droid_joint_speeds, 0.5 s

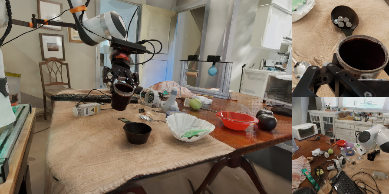R joints -11 9 21 -141 -51 117 -43, 407 -76 118, -14 -69 -72, -99 6 13, 74. Camera 199 -655 243, 46 86 -22, 89 -45 6

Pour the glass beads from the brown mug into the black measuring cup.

[0.37, 0.58, -0.05, 0.30, -0.27, -0.58, 0.62, 0.61]
